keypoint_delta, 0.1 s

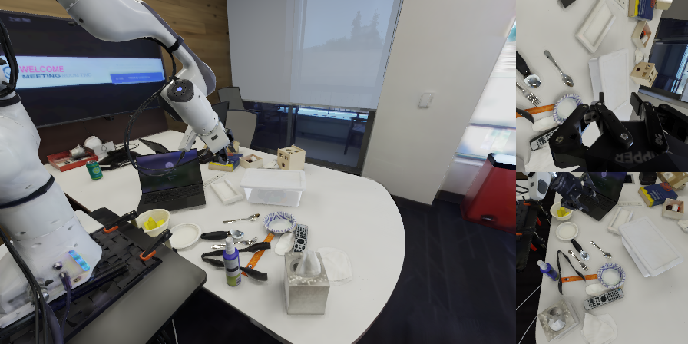R -114 310 743, 22 77 60, 26 -64 72, 49. Camera 654, -1 46 89, 100 2 0

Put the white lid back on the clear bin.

done
